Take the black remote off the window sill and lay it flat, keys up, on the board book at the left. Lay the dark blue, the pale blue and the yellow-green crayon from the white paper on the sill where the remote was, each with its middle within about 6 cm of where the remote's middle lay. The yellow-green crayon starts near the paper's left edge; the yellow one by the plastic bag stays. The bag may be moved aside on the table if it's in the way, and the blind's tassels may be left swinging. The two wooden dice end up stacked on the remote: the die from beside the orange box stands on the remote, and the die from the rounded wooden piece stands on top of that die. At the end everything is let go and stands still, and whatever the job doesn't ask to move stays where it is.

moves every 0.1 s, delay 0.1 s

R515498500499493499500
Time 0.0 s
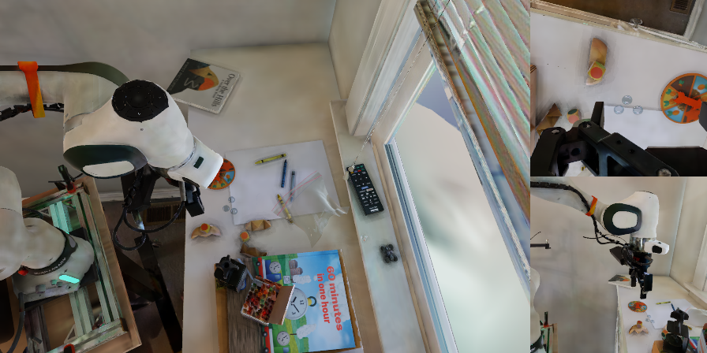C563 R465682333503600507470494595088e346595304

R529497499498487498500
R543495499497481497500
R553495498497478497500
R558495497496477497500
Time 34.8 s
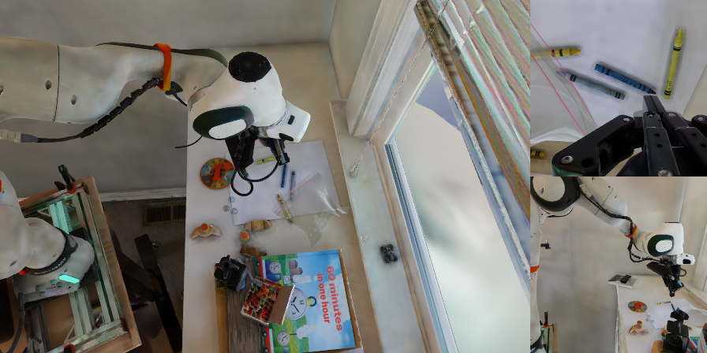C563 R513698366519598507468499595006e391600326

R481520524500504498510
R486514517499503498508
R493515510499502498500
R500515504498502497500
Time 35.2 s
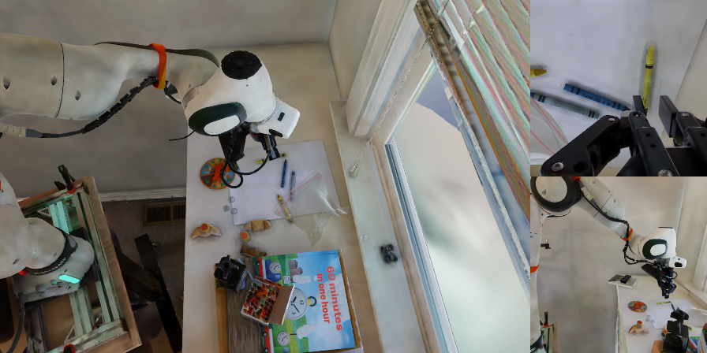C563 R508703373517598508470498595021e391600328

R503514501498502497500
R504516501498502497500
R504514501498501497500
R504513501498501497500
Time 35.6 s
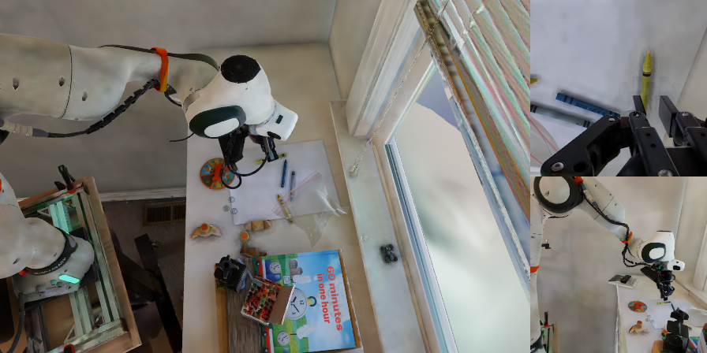C563 R508707373518598508470498596021e392600329

R503511501498501497500
R503511501499501497500
R503510501499501497500
R503509500499501497500
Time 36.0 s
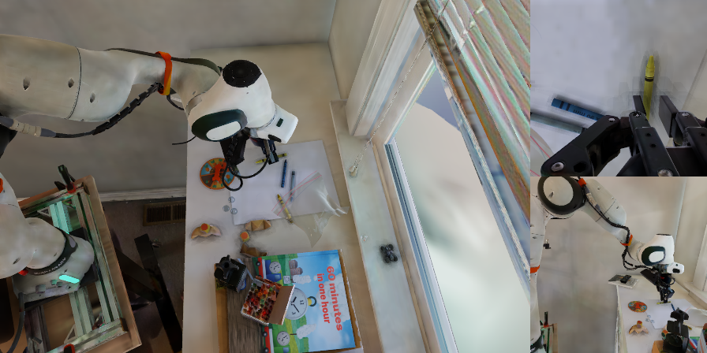C563 R508710374518598507470499596021e394601330

R502507500
R502504501
R501502501
R501500501
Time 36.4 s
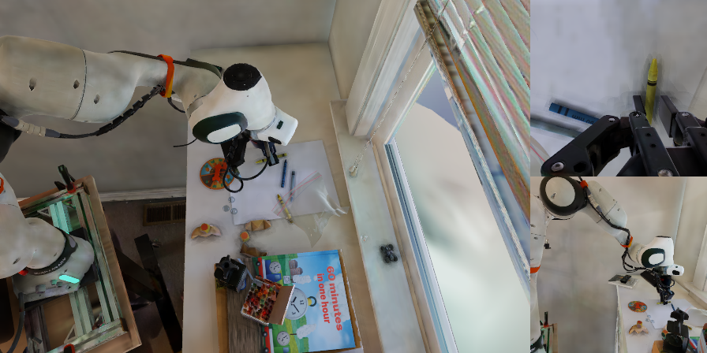C563 R509712374518598507470499596021e394602330

hold
R501500501499501498479
R500500500499500498479
R500500499499500499481
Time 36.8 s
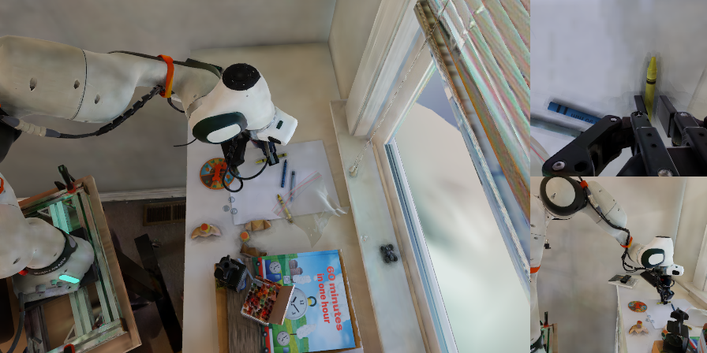C563 R509712374519598507471499596014e394602330

R500500499499500499491
R499500498499500500493
R499500498500500500493
R499500498500500500493
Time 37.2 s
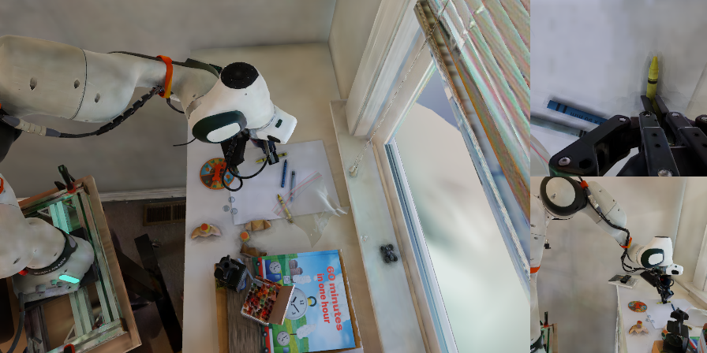C563 R509712374520598506471500596007e394602331

R499500498
R499500498
R499500498
R499500498
R499500498
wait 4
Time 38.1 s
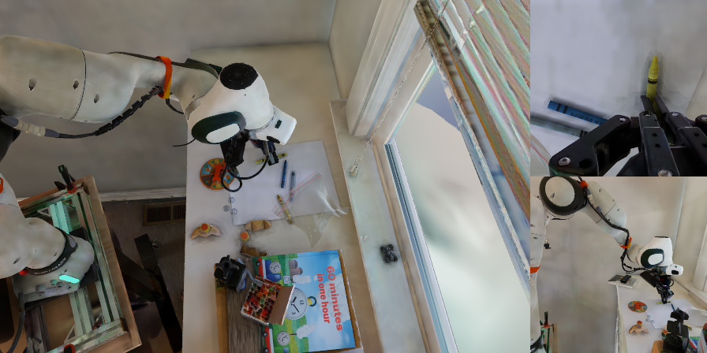C563 R509712374520598506471500596007e394601330

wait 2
R500482500
R501464499
R505455493
R510451488500499500493
R518460479499497500493
R524470472499496501493
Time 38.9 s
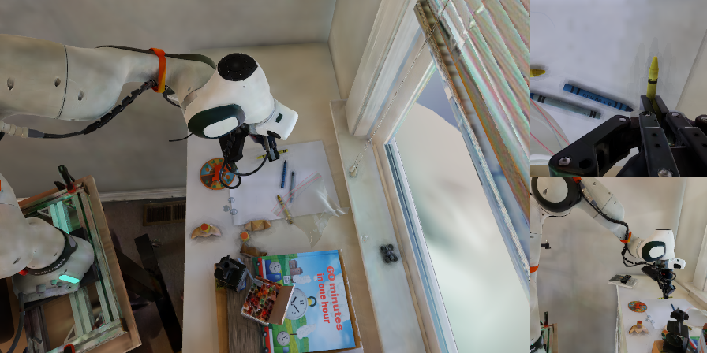C563 R510703371521598507472499596007e391600328

R529479467499495501493
R532484466500495501493
R533485469500495502493
R534487472501495502493
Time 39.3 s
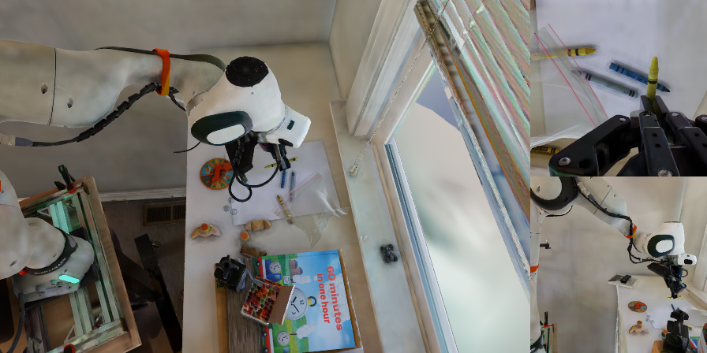C563 R516696360522597505469502595007e391599325

R536487474501495502493
R537488474502495502493
R538488474502495502493
R538487474502495501493
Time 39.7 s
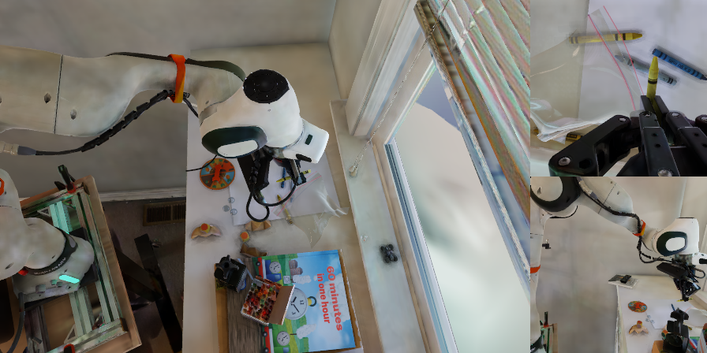C563 R523693349521598505466502594007e395601324

R539487474502495501493
R539487475502495501493
R541488477502495501493
R544490479502494501493
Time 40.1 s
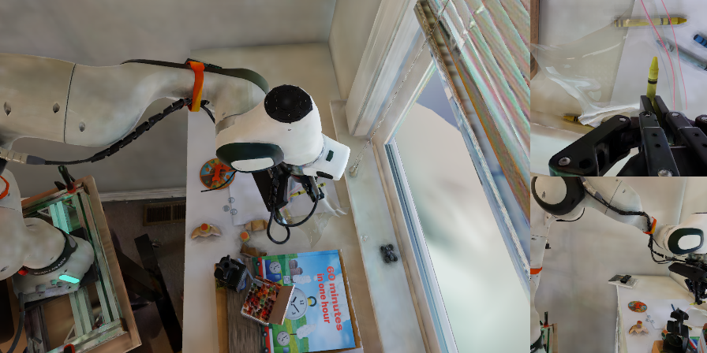C563 R532689338521598506464502593007e400603323

R549492484502494501493
R553495488502494501493
R557498495502494501493
R559500500502494501493
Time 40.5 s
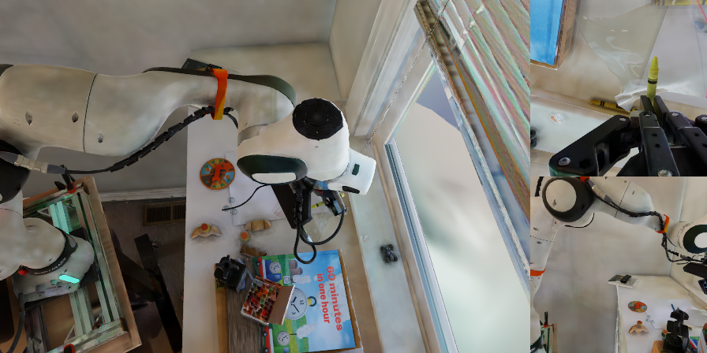C563 R542687330520598506461502592007e408608322

R548502506502495501493
R545505508503495501493
R541506509503495501493
R539505509503495500493
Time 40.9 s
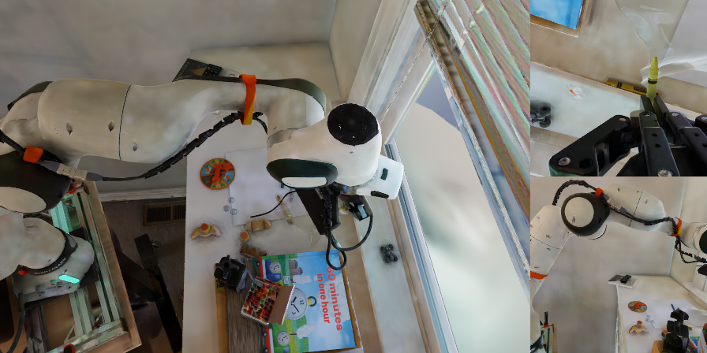C563 R553687328520598505459503591007e419617323

R531503509503495500493
R526507510504495500493
R521508511504496500493
R518509511504496500493
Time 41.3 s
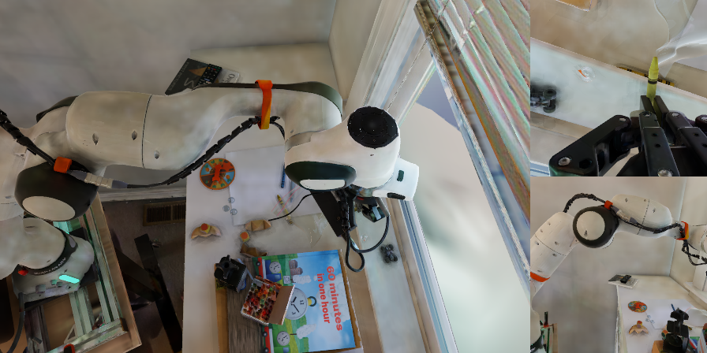C563 R559689327520598505458504591007e425624323

R516509511504497500493
R514509511504497501493
R513508511504497501493
R513508511504497501493
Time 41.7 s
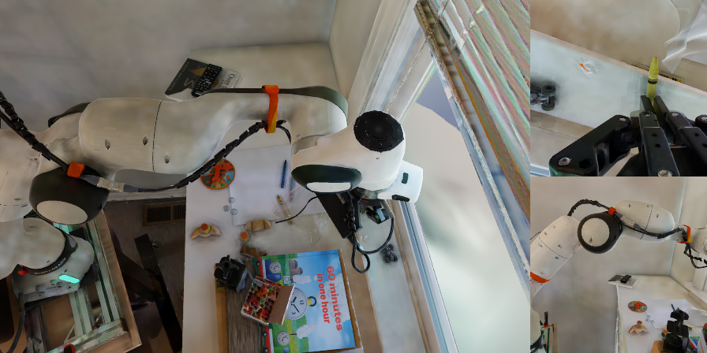C563 R562692327520598505458504591007e428628322

R512507511505497500493
R510505511505497500493
R508503511505497500493
R507501511504497500493
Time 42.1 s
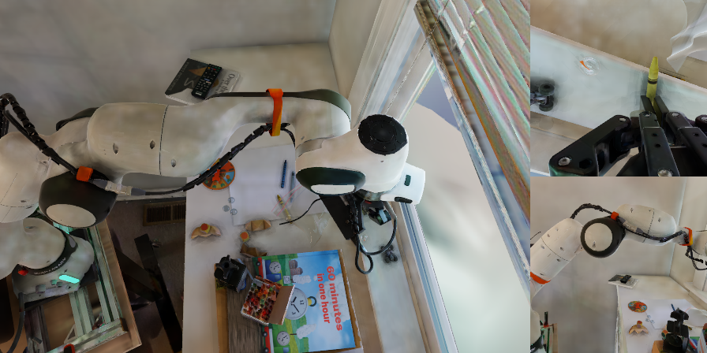C563 R564694327519598505458504591007e430631322

R507500511504497500493
R506500511504497500493
R506500509503497500493
R505499505502498500493
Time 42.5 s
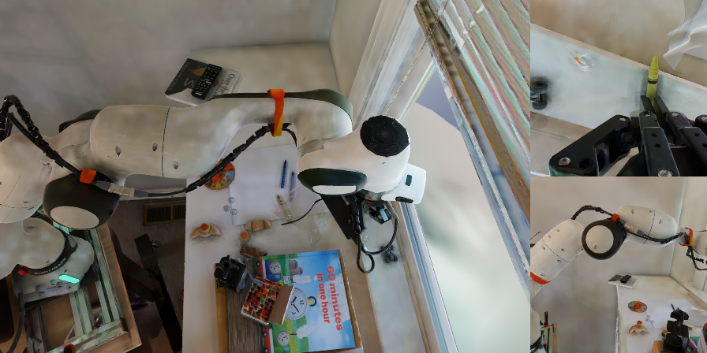C563 R564694329519598507457501590007e431632322

R504499503
R502499502
R501498501
hold
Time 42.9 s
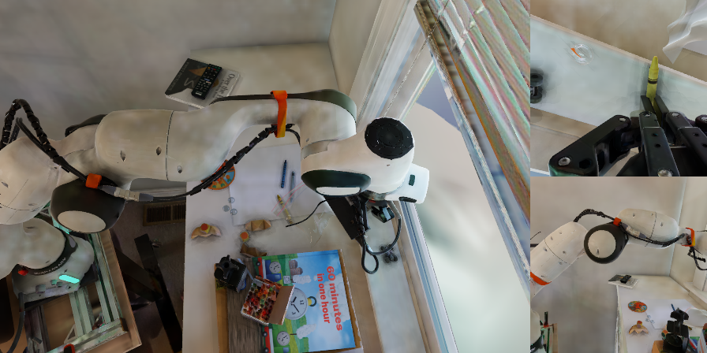C563 R565694330519598509455500589007e432635321

hold
hold
hold
hold
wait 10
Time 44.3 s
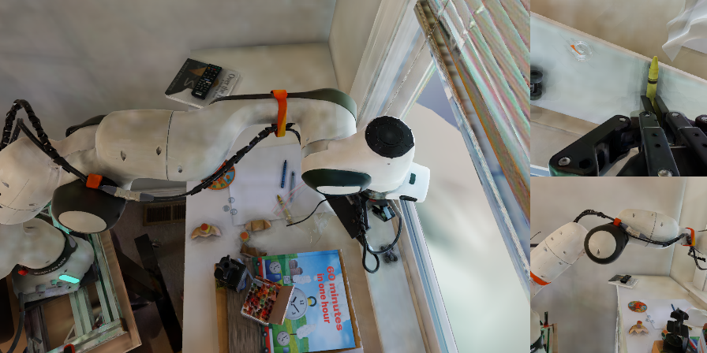C563 R566694330519598509455500589007e432635321

R498501499
R498501499
R498502499
R498501499500500500514
R499501500500500500510
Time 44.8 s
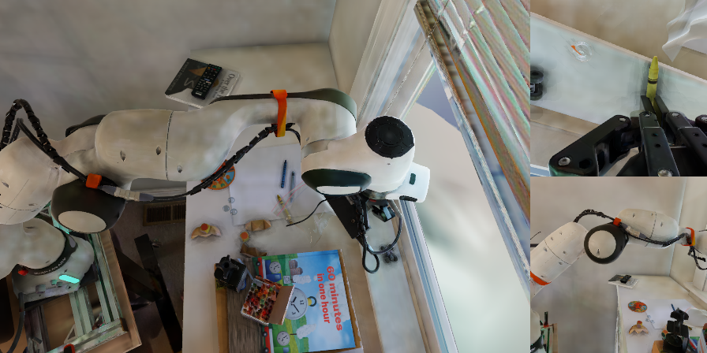C563 R565694330519598509455500589007e432635321

R499500500500500500510
hold
hold
hold
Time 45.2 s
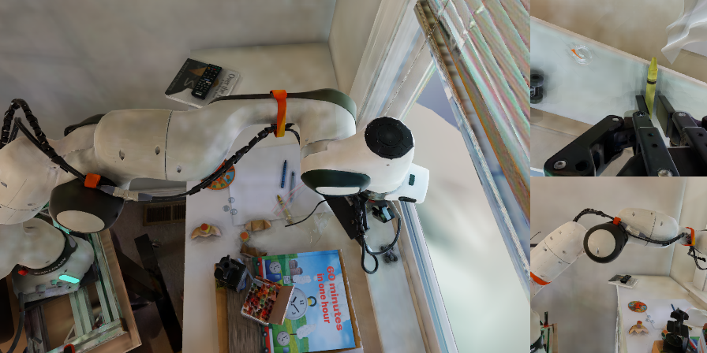C563 R565694330518598509455500589016e432634321

hold
hold
R502500501
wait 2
R495490500
R489479500500499499500
R477477500500492499500
R466478500500486500500
R457485501499481500500
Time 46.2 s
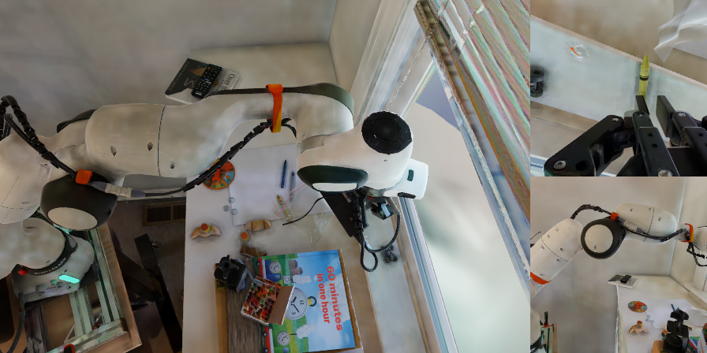C563 R563689331519598510452500588016e429630321

R451492502500478500500
R448498507500475500500
R446502510500474500500
R449507516500473500500
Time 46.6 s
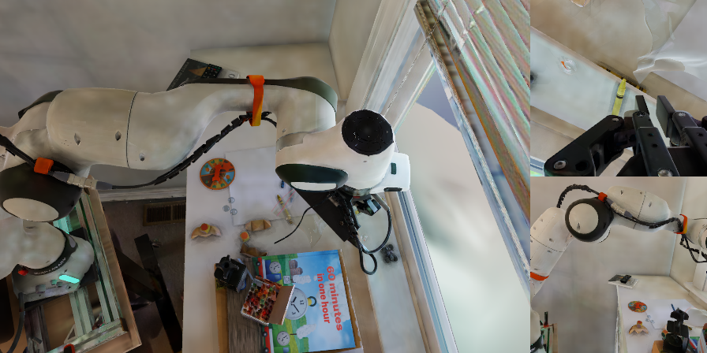C563 R551686331516598514435500576016e420618321

R452511521500473499500
R460515525500474499500
R466518528500474498500
R471520529500475498500
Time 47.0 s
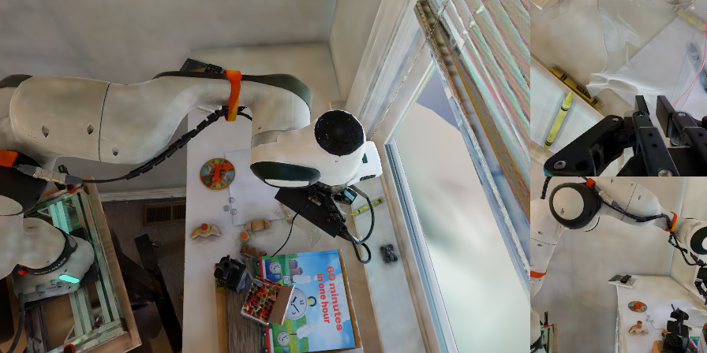C563 R538690337510598518417498556016e411610320

R475521530500476498500
R479519528500478498500
R484516525500480497500
R488512520500483497500
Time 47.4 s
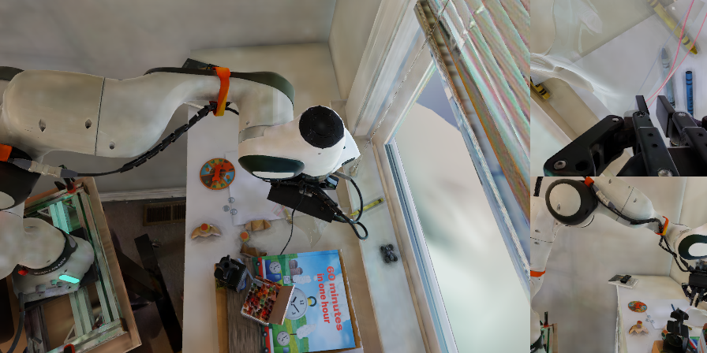C563 R529697347505598520406498535016e408608321

R494506512500489497500
R496503509500491498500
R498501507500492498500
R498501507500492498500
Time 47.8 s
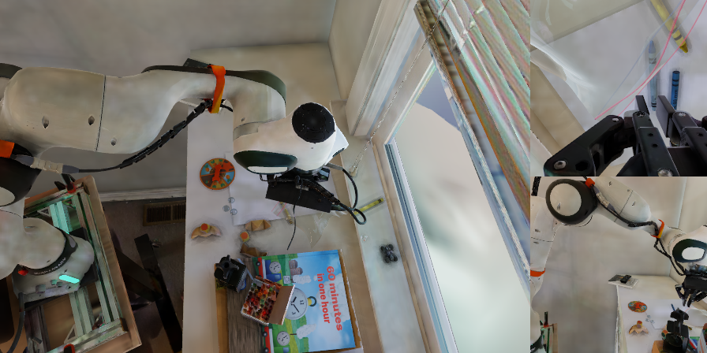C563 R525701352503598520403498523016e407607322

R499501507500493498500
R500501506500494497500
R500501506500494497500
R501501505500494497500
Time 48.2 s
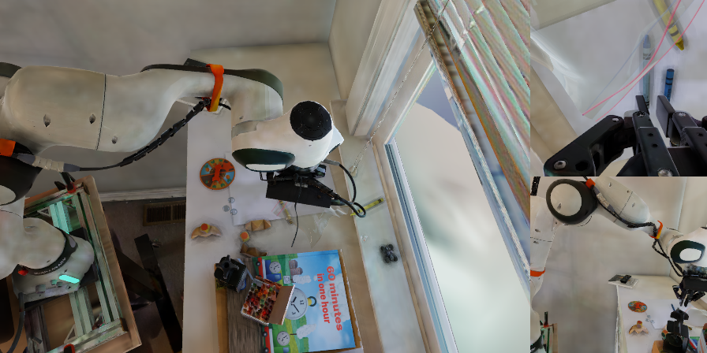C563 R523702354502598520401498517016e407607323

R501500505500495498500
R503499503500497498500
R505497501500498498500
R506496499
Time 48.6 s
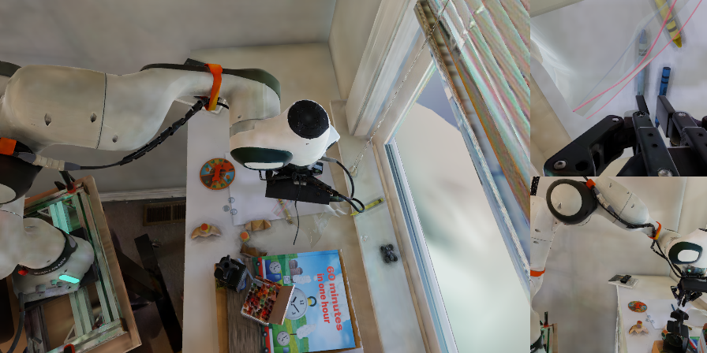C563 R522704356501598521401498513016e406607323

R506496499
R506496499
R506496499
R506496499
R505497499
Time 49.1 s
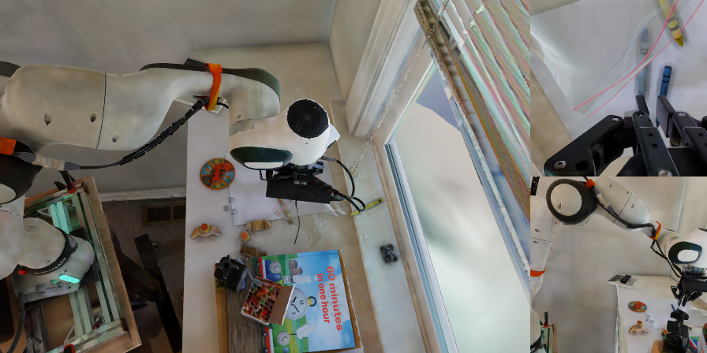C563 R522703356502598521401499512016e406607323

R503498498
R503499498
R502500498
R502500499
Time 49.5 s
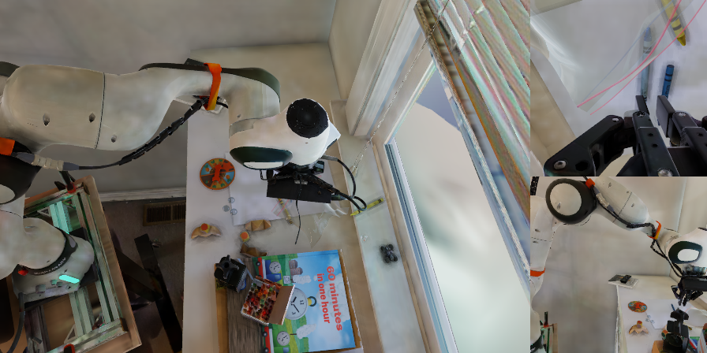C563 R523703356502598521401500512016e406607323

hold
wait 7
R499509501500499500500
R498516502
R497520503500498500500
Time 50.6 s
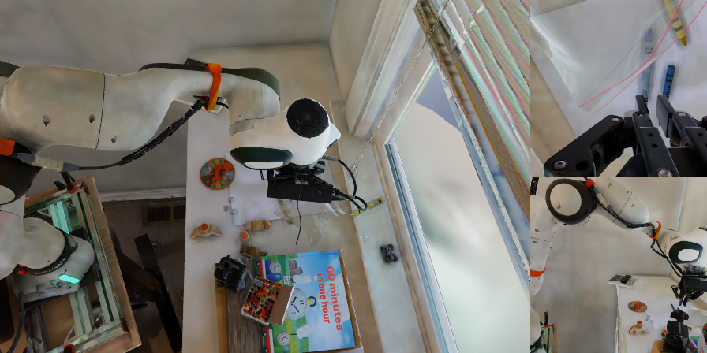C563 R523703356502598521401500512016e406607323

R497518502
R497517501
R497514500
R496513500
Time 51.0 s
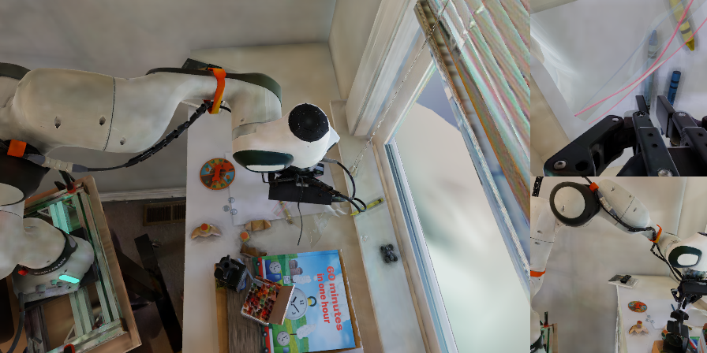C563 R523707356502598520401499510016e408608323

R496513501
R495513501
R495513501
R495511501
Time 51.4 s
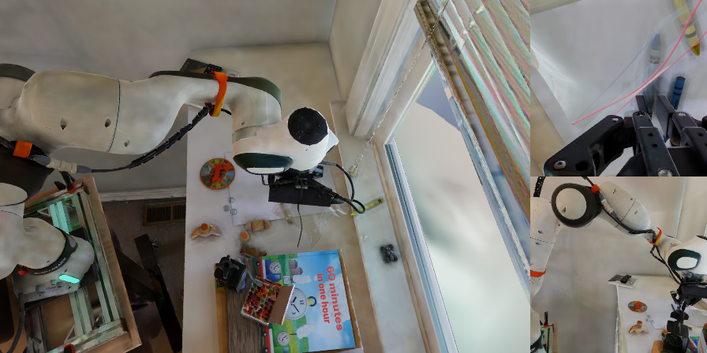C563 R523710356502598520401500510016e409609323

R496508501
R496505501
R496504501
R496503501
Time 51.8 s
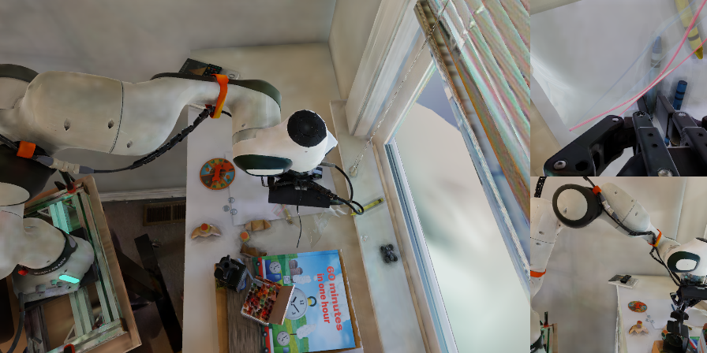C563 R523712356502598520401500510016e409609323

R496503500
R496502501
R496501501
R496500501
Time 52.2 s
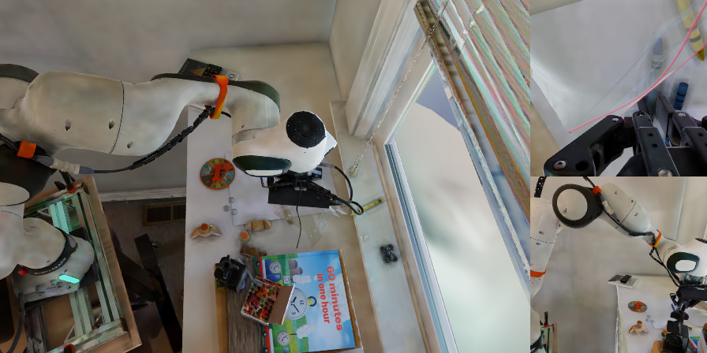C563 R523712356502598520400500510016e409609323

R496500501
R496500501
R496500501
R498500500
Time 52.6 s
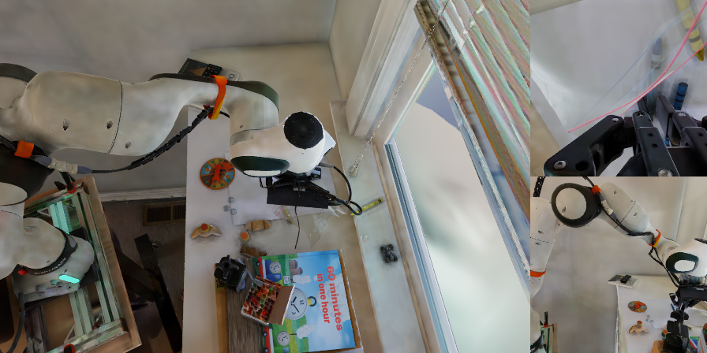C563 R522712357503598520401501510016e409609323

R499500500
hold
hold
hold
R500500500500499500483
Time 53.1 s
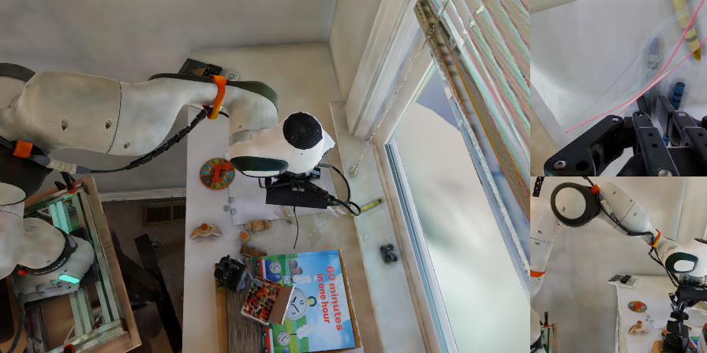C563 R522712357502598521401500510016e408608323

R500500500500499500483
R500501500500499500485
R500501500500500501493
R500500500500500501493
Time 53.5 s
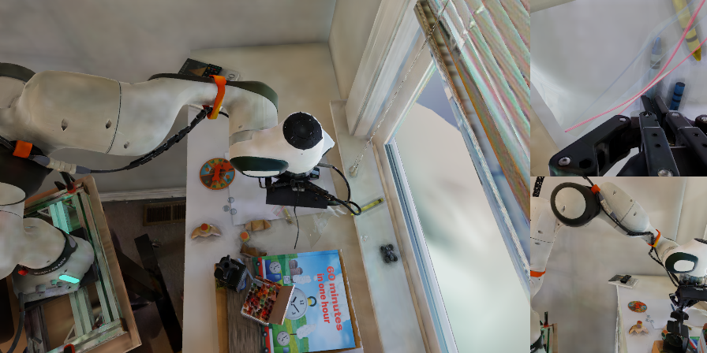C563 R522712357502598521400500510007e408608323

R500500500500500501493
hold
hold
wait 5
R502500499
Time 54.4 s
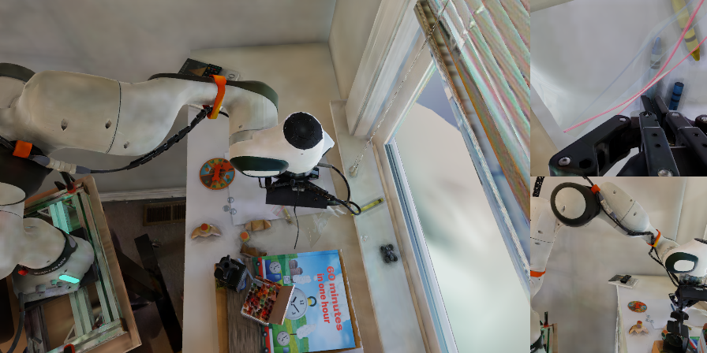C563 R521712357502598521400500509007e408608323

R503500499
R503500499
R503500500
R503500500
R503500500
R503500500
R503500500
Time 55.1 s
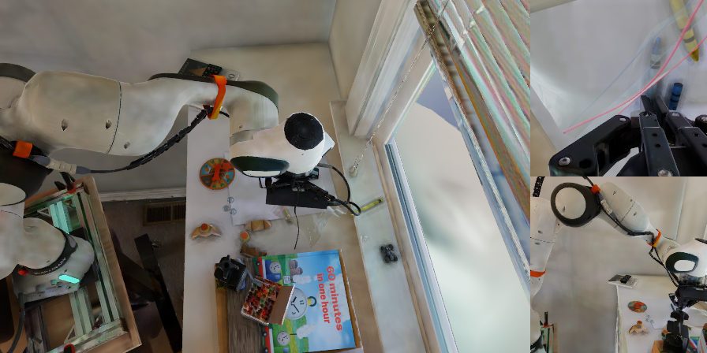C563 R521712357501598521400499509007e408608323

R502500500
hold
hold
hold
